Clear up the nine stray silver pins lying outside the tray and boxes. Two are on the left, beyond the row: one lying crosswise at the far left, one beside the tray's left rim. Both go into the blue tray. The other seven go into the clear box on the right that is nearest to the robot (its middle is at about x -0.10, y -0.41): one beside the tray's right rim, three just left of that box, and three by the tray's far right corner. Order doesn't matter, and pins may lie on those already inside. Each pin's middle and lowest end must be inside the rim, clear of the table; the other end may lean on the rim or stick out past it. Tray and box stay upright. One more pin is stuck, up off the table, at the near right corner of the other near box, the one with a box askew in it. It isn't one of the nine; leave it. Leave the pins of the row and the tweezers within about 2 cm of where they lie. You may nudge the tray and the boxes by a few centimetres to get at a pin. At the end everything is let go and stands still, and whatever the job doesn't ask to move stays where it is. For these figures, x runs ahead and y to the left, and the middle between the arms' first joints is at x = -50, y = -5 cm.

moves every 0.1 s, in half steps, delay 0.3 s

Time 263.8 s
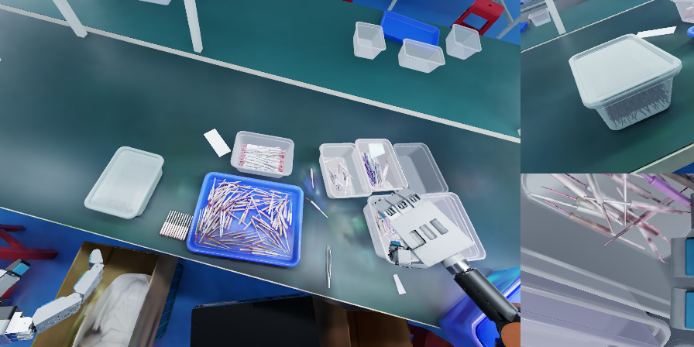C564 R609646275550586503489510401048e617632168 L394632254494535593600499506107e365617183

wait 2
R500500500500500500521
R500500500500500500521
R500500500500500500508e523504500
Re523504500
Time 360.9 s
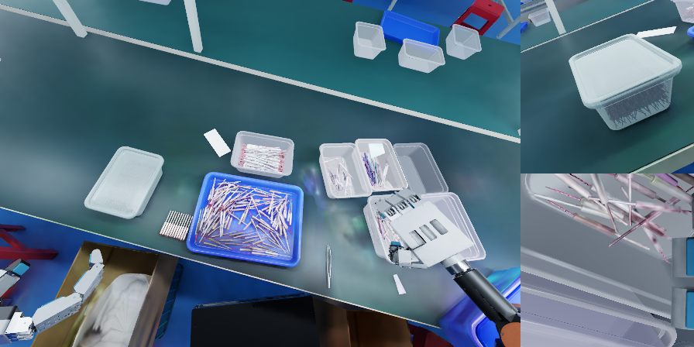C564 R609646275550586504489511401048e617632168 L394632254494535593600499506107e365617183

R500500500500500500521
R500500500500500500521
R500500500500500500507e523504500
Re523504500
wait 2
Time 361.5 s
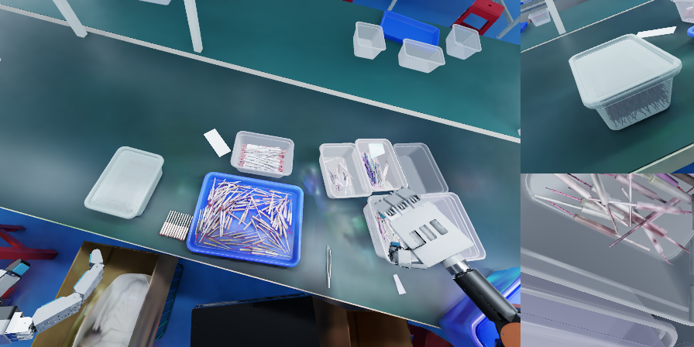C564 R609646275549587503488510401062e617632168 L394632254494535593600499506107e365617183

hold
hold
hold
hold
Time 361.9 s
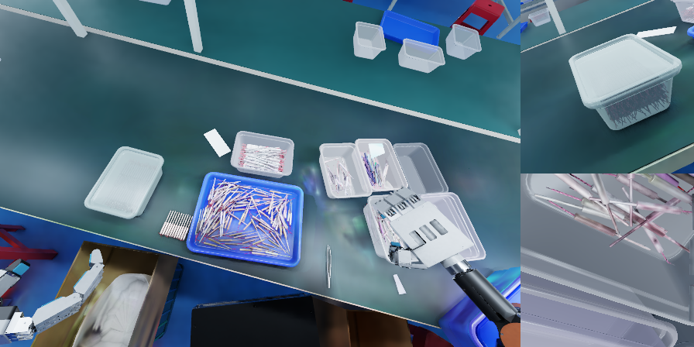C564 R609646275550586504489511401062e619632168 L394632254494535593600499506107e365617183

hold
hold
R485480509507496500500e503500501
R440430528528486500500e506500503
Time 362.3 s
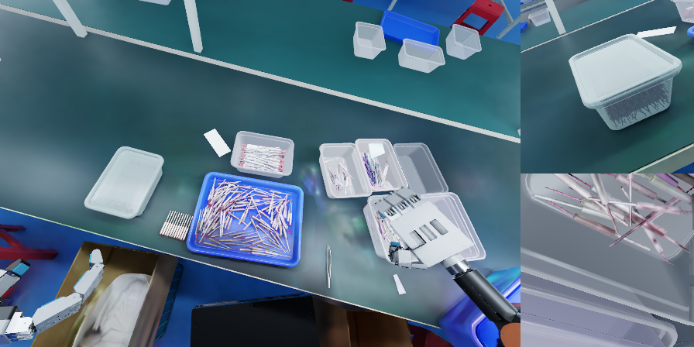C564 R609646275550586504489511401062e620632168 L394632254494535593600499506107e365617183

R394378537546478503500e509498507
R372356523551474507500e510498508
R380366501546476510500e507498508
R419412492530484508500e504498502
R469468495511494503500e503500501
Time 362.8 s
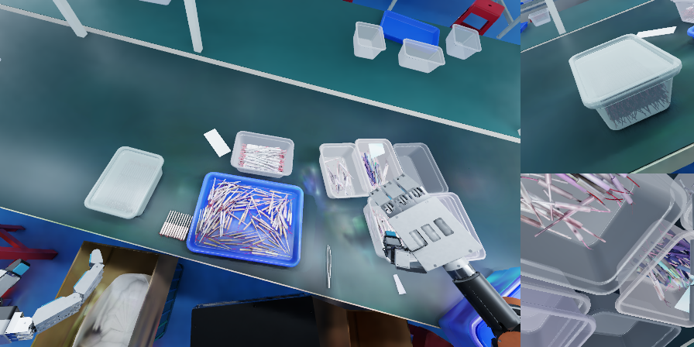C564 R587620281543581540503543410062e621632169 L394632254494535593600499506107e365617183

R495496499
hold
hold
hold
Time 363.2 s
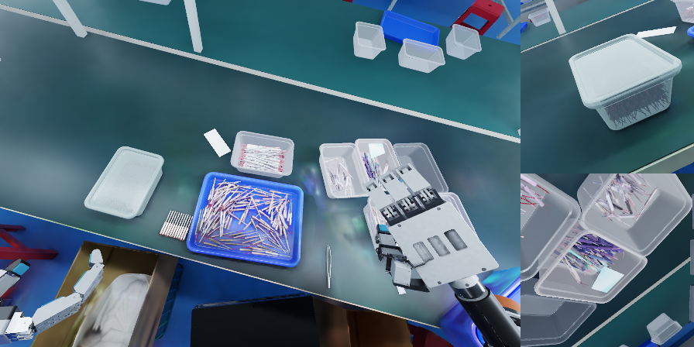C564 R580612280539578549506551414062e621631170 L394632254494535593600499506107e365617183

R494504501497498499500e499500505
R476520507490492499500e495500524
R456536512483484499500e492500545
R441548514475478496500e489496564
R431554513469474495500e486492583
R431554509463472492500e484484595
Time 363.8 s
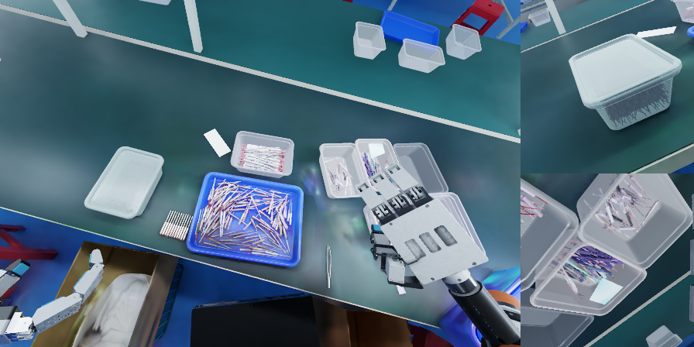C564 R574617281537581545513544411062e620631176 L394632254494535593600499506107e365617183

R434552499457472490500e483474605
R447540492455472487500e482464606
R461528481453472484500e480454607
R475510473455476483500e483446601
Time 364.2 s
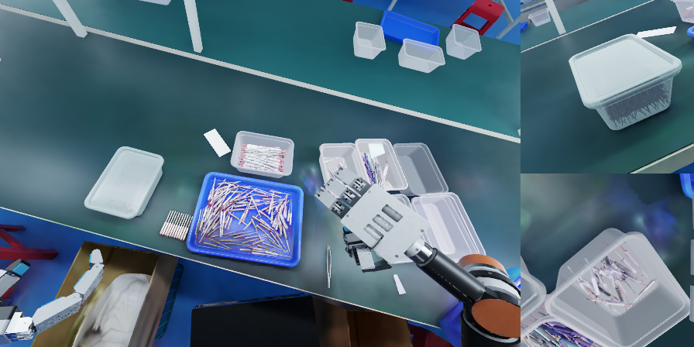C564 R559630282534590527534515407063e617627194 L394632254494535593600499506107e365617183

R491496468458480481500e485442593
R505484465460482480500e485440581
R513476467464486479500e485440569
R516472472471490482500e488448554
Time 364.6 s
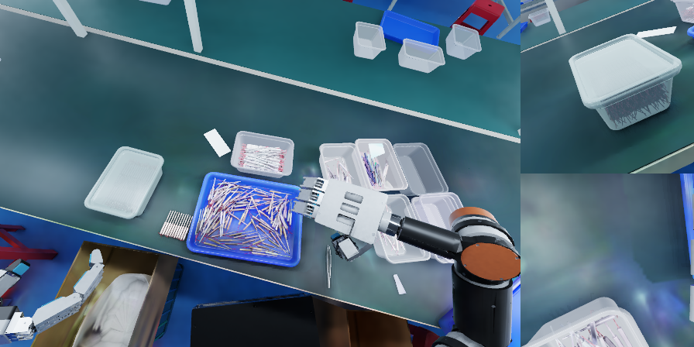C564 R554634274545589498550473418063e613616217 L394632254494535593600499506107e365617183

R515476477480492486500e492460537
R509484488489496493500e496478521
R502494496e498492508
hold
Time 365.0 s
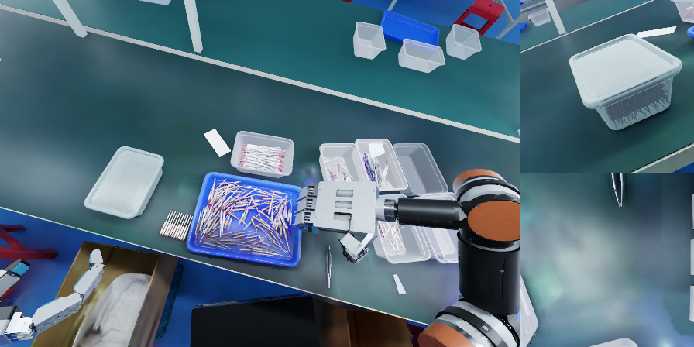C564 R557630268556582485551452429063e611608227 L394632254494535593600499506107e365617183

hold
hold
hold
R500500500500500500540
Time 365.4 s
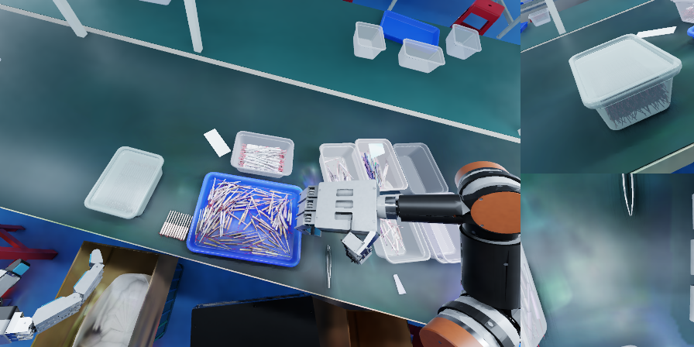C564 R557629268557581484551450430063e611606229 L394632254494535593600499506107e365617183

R500502500500500500540
R498504501500500500533
R498506501500500500517e528498509
R500506500500500500508e535496512
R505508501
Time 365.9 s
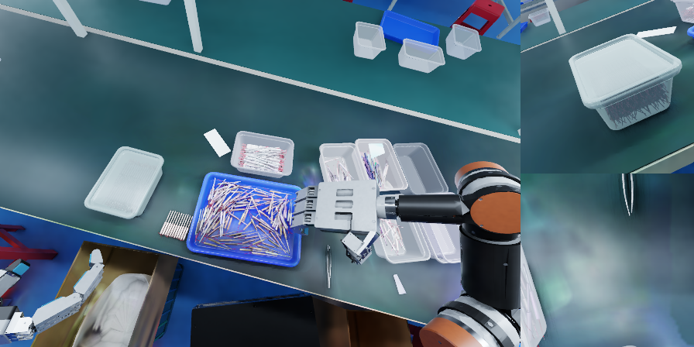C564 R557629268557581484551450430109e612605229 L394632254494535593600499506107e365617183

R500506500
R498506501
Re524494509
R500504500500500500518e529492510
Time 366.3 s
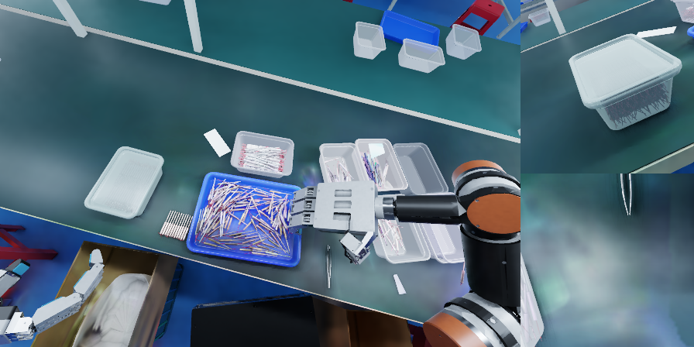C564 R557630268556581484551450430116e616605230 L394632254494535593600499506107e365617183

R505506501501500497518
R502504499502500499509
R500506500
R500506500e517496506
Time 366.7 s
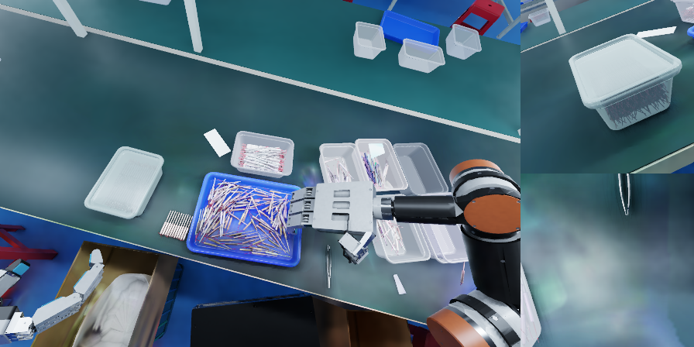C564 R557631268557581484551450430132e619604231 L394632254494535593600499506107e365617183

R500506500e521494508
R504506502
R503506501
R502506499
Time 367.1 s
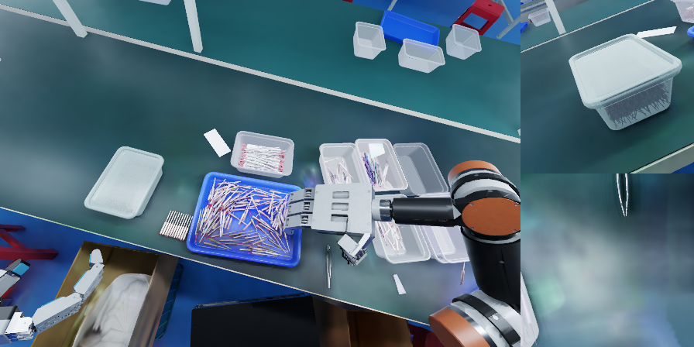C564 R557632268557581485551451429133e621605231 L394632254494535593600499506107e365617183

R502504499
R501504502e515494505
R501506502e517494506
R505506501
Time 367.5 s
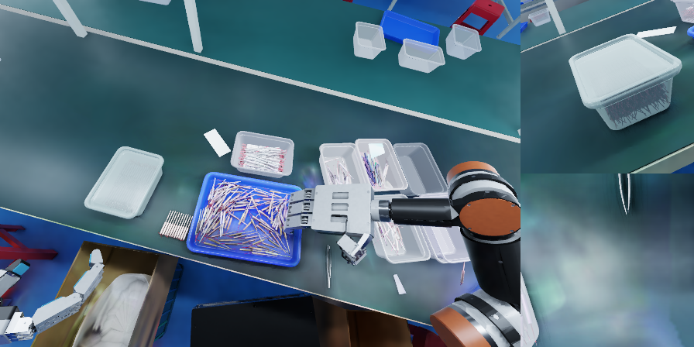C564 R557633268557581484551451429133e622604231 L394632254494535593600499506107e365617183

R502504499
R502506499
R502504499
R503502501
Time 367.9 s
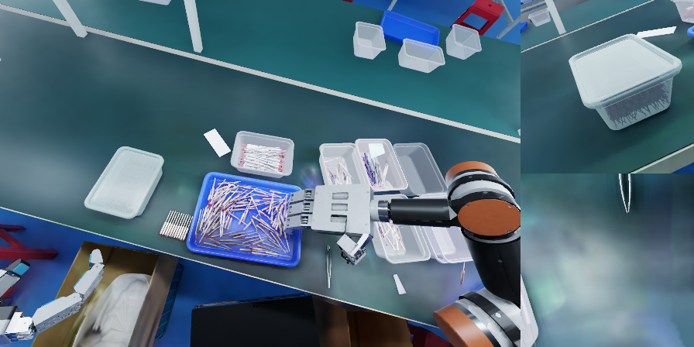C564 R557634268557581485551451429133e624604232 L394632254494535593600499506107e365617183

R503504501e513494506
R503504501e515494505
R505506501
R503504501
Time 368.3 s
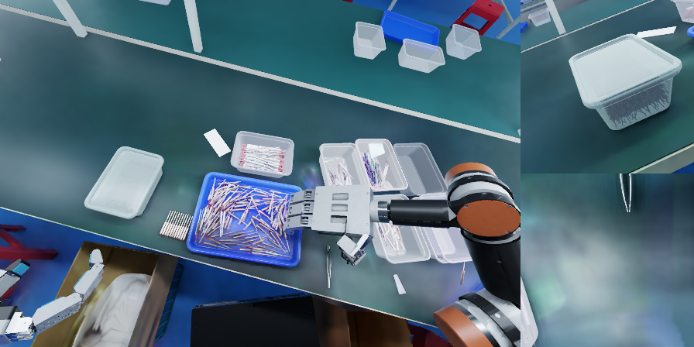C564 R557635268556581484551451430133e625604232 L394632254494535593600499506107e365617183

R503504498
R502504499
R503504501
R503504501
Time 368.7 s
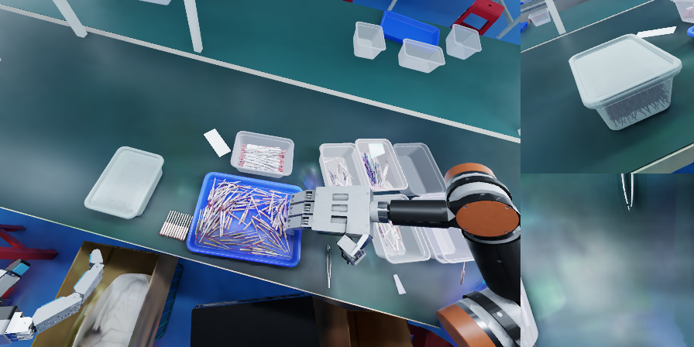C564 R558636268557581485551451429133e627604232 L394632254494535593600499506107e365617183

R502504499
R502502499e512496505
R503502501e512494505
R504502502
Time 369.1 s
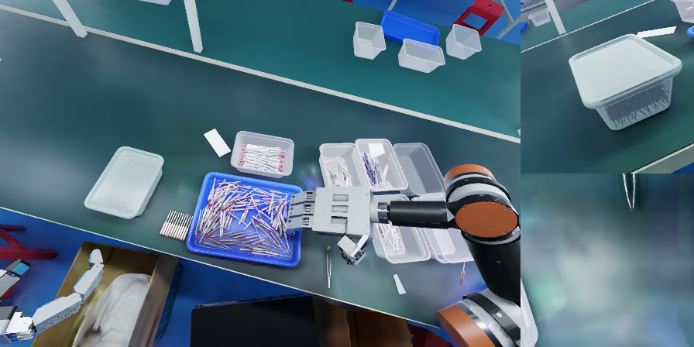C564 R558636267557581485551451429133e627604232 L394632254494535593600499506107e365617183

hold
hold
R506500499
R511500498
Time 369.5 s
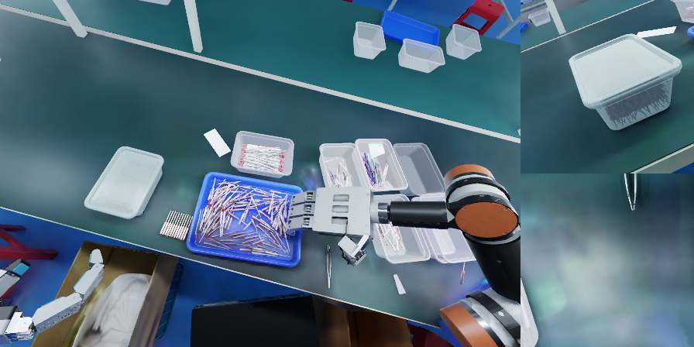C564 R559637267557581485551451429133e629604232 L394632254494535593600499506107e365617183

R513500499
R515500498
R517500497
R520502498
R520502498
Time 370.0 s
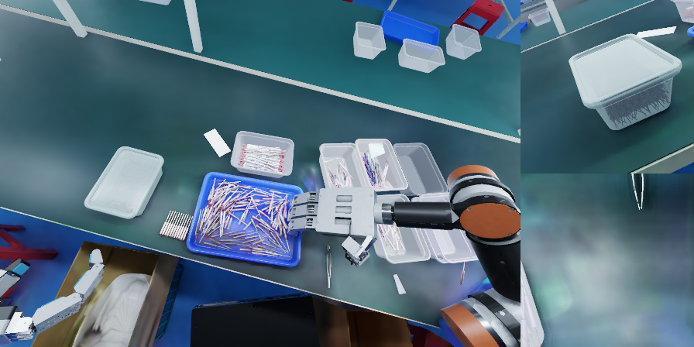C564 R561636267557581485551451429137e630605231 L394632254494535593600499506107e365617183

R518502499
R515502498
R512502497
R500498500
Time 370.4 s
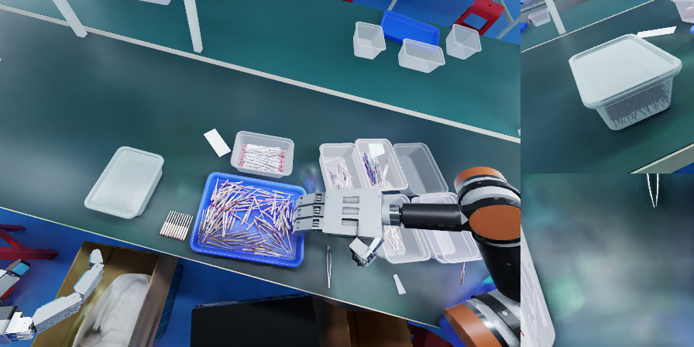C564 R565636267556581485551451429138e633605231 L394632254494535593600499506107e365617183

R500500500
R500500500
R502500499
R500498500
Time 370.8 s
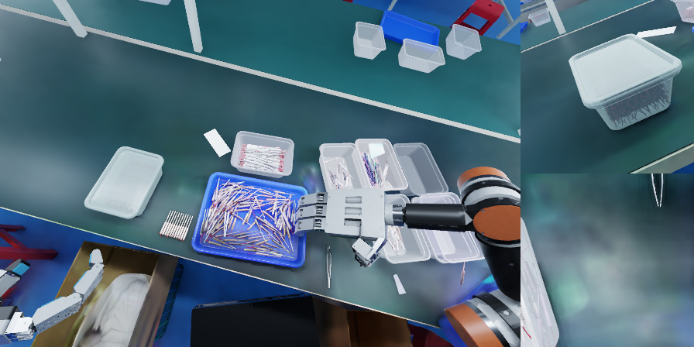C564 R565636267556581485551451429136e633605231 L394632254494535593600499506107e365617183

R498496501
hold
hold
hold
hold
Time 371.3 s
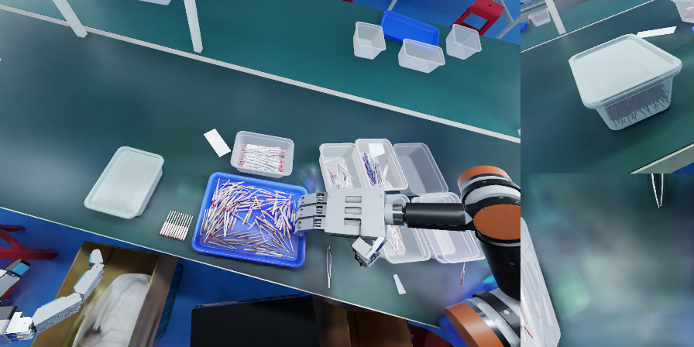C564 R565635267557581485551451429136e633605232 L394632254494535593600499506107e365617183

R497490499
R496480500
R498456501501498502500
R500436500500498504500
R507426500501500506500
R514424501
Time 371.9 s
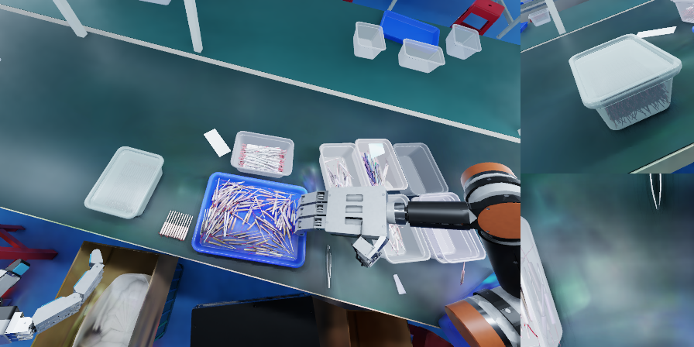C564 R565629266556581485552451430136e633601234 L394632254494535593600499506107e365617183

R523434500503500505500
R530442499503500505500
R518468499
R503490501e493502500
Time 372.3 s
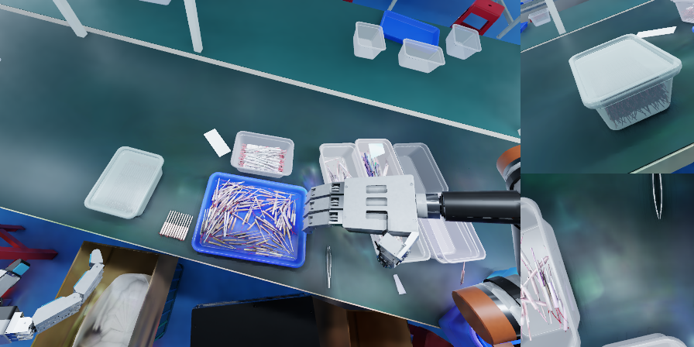C564 R567615266553583485554453430136e634597238 L394632254494535593600499506107e365617183

Re489506497
hold
hold
hold
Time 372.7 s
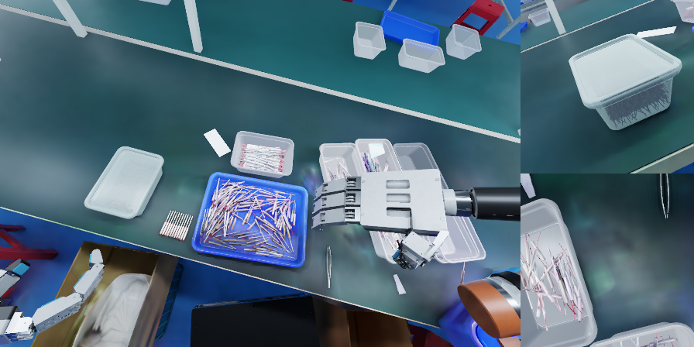C564 R570611266553584486554454429136e635595239 L394632254494535593600499506107e365617183

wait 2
R507502508500504500500e508502498
R528508528501512502500e528502497
R556516551501524502500e556502492
R586520570503534501500e580500485
R617524584505542501500e598498477
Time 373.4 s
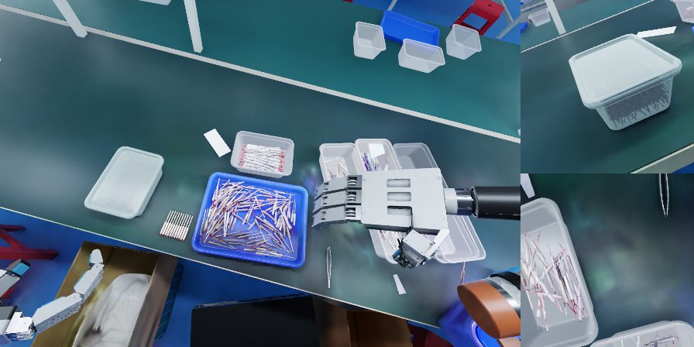C564 R572612268551584484551455427136e639595238 L394632254494535593600499506107e365617183

R646524590505548501500e610494465
R673522588506554499500e617488454
R696518579510556497500e617482442
R711512566513554495500e613478431
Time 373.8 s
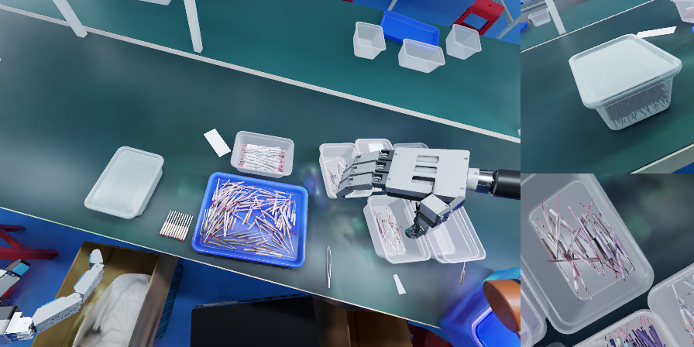C564 R600617288542586471523459412136e660594231 L394632254494535593600499506107e365617183

R715504549515552494500e602472425
R707494531514550492500e590468424
R689488513511544491500e574468428
R662486502511536491500e556472437
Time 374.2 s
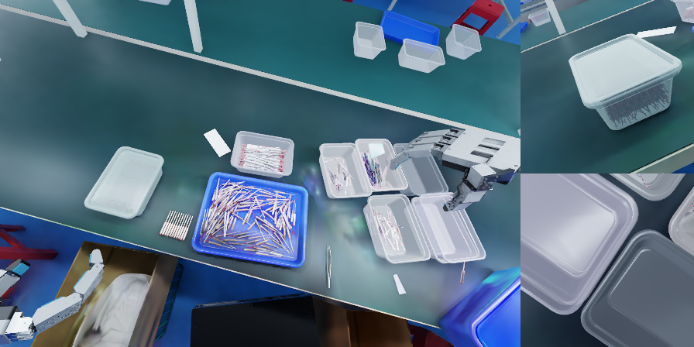C564 R639618301533588466489467406136e679590220 L394632254494535593600499506107e365617183

R624486497509526495500e540478450
R573490494505514497500e522486471
R526496496501506497500e507494489
R504500500
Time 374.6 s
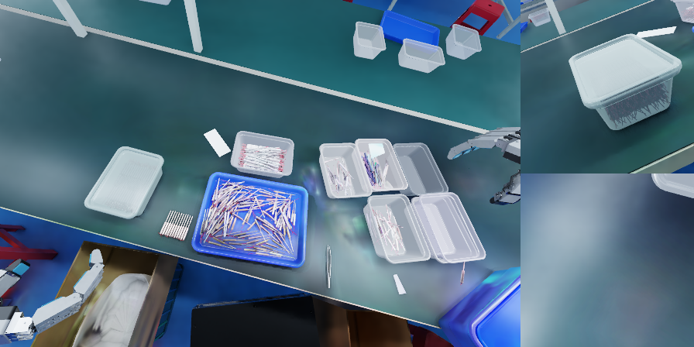C564 R674615302527589465462476411136e692584207 L394632254494535593600499506107e365617183

hold
hold
hold
R497504499501498502500e501502497
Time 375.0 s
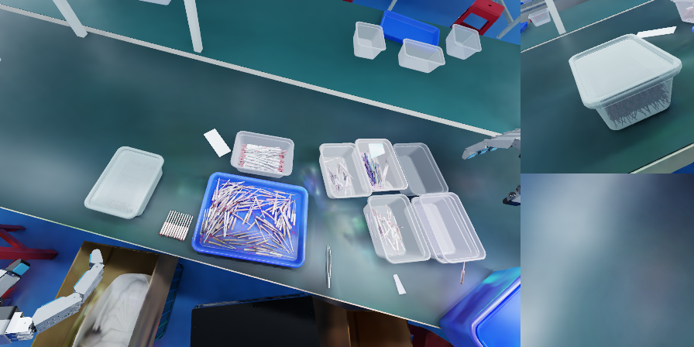C564 R676615302528589464460477411136e694583205 L394632254494535593600499506107e365617183

R495516499499496505500e499508494
R492532498496494509500e498512492
R490544499498492513500e497518488
R496552498499492517500e497522483
R503558498500496519500e496524481
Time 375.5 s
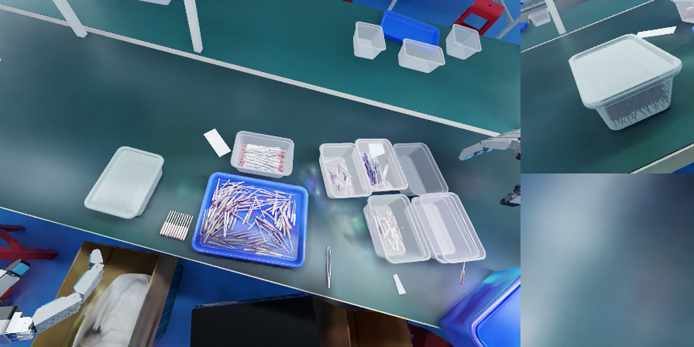C564 R675619302525590465465474410136e694585204 L394632254494535593600499506107e365617183

R516560500501502518500e498524480
R527560498500508516500e498522480
R536558497501512513500e496520481
R539552495501512509500e497518483
